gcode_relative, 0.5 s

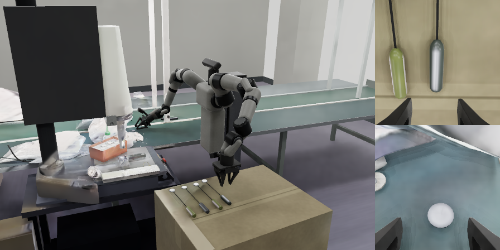R 373 -542 30, 87 -1 -50, 0 -100 0, 53. L 261 627 174, 0 0 -100, -100 -8 0, 37. Base. Camera 841 1690 867, -34 -88 -34, -93 36 0

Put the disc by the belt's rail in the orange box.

T1 G91 G1 X4.2 Y-5.9 Z-7.3 A0.2 B-0.2 C-0.1 S54.2
T2 G91 G1 X0.0 Y0.0 Z0.0 A0.0 B0.0 C0.0 S38.6
